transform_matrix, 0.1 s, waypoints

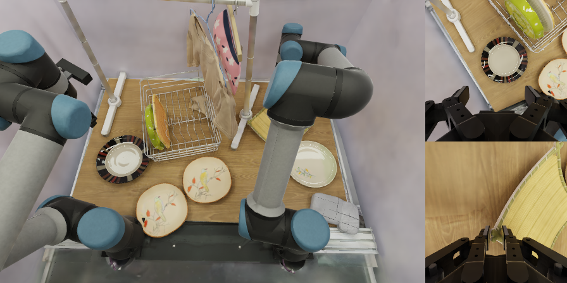R 618 -318 73, -34 2 -94, -94 4 34, 19. L 300 376 358, 8 5 -100, -50 -86 -9, 85. Camera -118 -35 981, 47 2 -88, 1 -100 -1
right matrix: -0.048 -0.940 -0.337 0.618 -0.999 0.043 0.021 -0.318 -0.006 0.337 -0.941 0.073; gripper: 0.019
left matrix: 0.860 -0.503 0.084 0.300 -0.508 -0.860 0.050 0.376 0.047 -0.086 -0.995 0.358; gripper: 0.085

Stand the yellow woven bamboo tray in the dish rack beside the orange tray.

right matrix: -0.043 -0.944 -0.327 0.618 -0.999 0.039 0.021 -0.320 -0.007 0.328 -0.945 0.089; gripper: 0.000
left matrix: 0.861 -0.502 0.082 0.300 -0.507 -0.860 0.054 0.376 0.043 -0.088 -0.995 0.358
